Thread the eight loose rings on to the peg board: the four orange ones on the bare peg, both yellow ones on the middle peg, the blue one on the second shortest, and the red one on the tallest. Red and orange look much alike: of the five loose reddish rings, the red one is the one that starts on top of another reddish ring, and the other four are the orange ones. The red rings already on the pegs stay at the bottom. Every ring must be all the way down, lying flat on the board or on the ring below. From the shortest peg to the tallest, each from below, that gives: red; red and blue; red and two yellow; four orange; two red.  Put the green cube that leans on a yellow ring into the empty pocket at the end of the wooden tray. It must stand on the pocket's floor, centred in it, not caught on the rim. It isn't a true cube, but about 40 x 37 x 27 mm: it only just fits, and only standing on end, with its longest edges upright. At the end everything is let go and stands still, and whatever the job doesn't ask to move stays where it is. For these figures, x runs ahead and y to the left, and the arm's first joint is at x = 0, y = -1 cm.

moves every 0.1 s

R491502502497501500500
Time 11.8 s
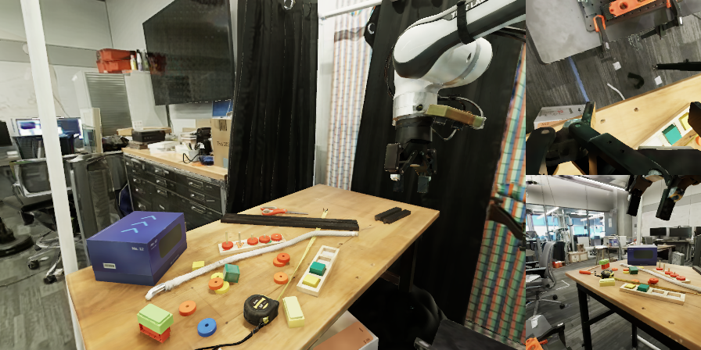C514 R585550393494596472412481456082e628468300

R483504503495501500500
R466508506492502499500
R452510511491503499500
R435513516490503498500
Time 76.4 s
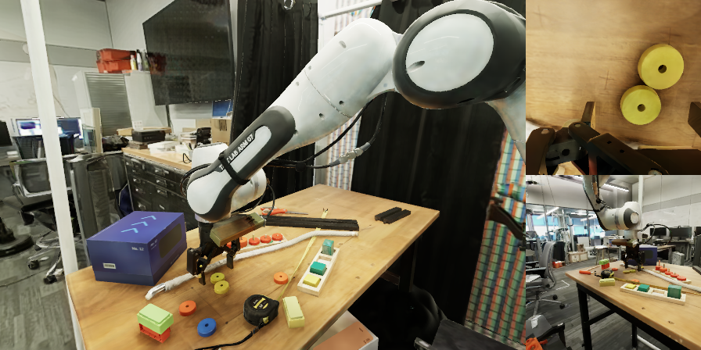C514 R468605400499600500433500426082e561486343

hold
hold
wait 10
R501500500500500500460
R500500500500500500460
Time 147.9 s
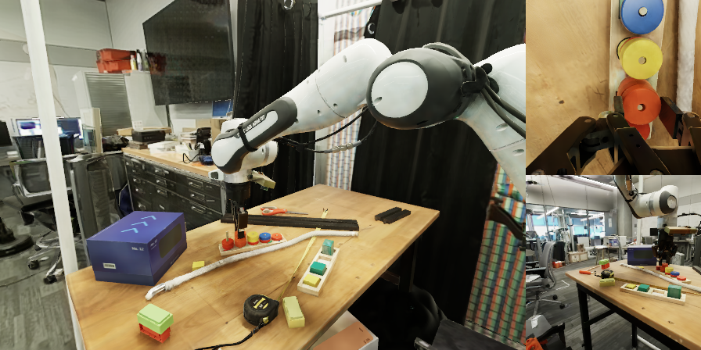C514 R480594438500600500531500405036e564494359

R502505498
R500503499
R500502500
R500502500
R500502500
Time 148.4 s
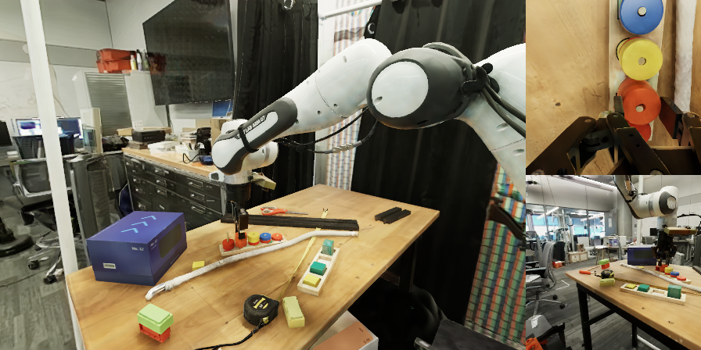C514 R481595438500600499531499405036e564493359

R500502500
R499502501
R499502501
R499502501
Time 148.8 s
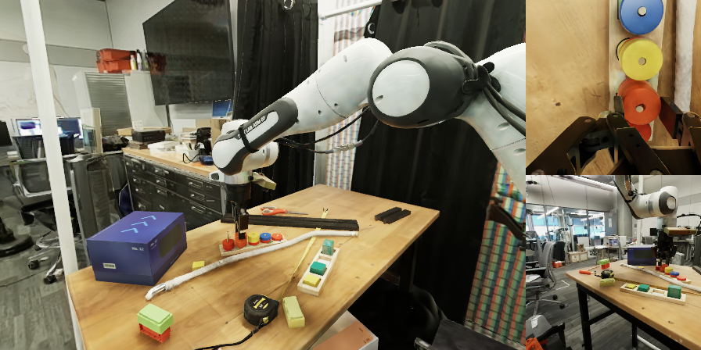C514 R481595438500600500531500405036e564493359

hold
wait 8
R500500500500500500540
R500499500500500500540
R500498500500500500540
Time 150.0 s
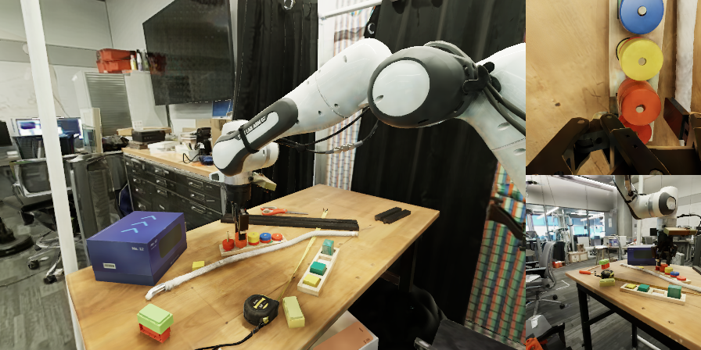C514 R481595438500600500530500405049e564493359

R500495500500500500538
R500484501501500500529
R501475500501500500520
R505463496500500500511
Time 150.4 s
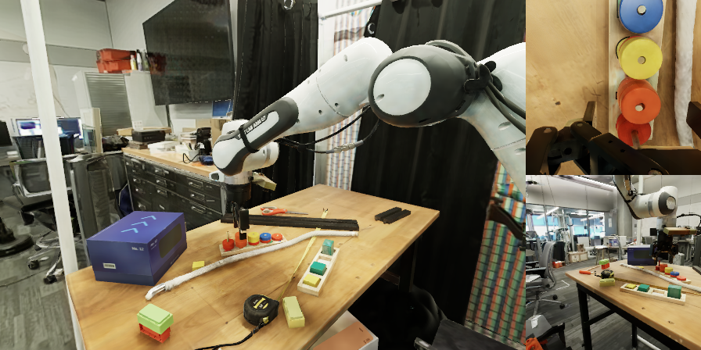C514 R480594438499600500530501405081e565492359

R510454491
R518451483
R525451476
R531454471
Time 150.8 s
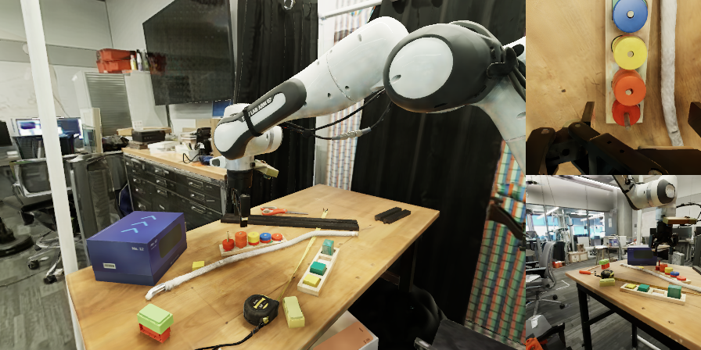C514 R482582436498600502530502405082e569487355

R534457468
R533464469
R530469471
R525476477
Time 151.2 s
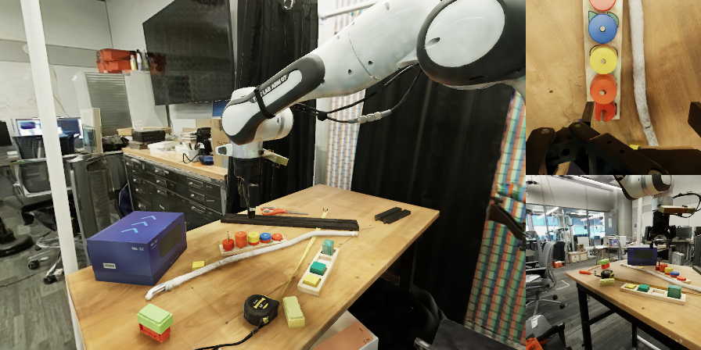C514 R488574430498600501530502405082e574480349

R520481481
R515486487
R512489490
R509491493
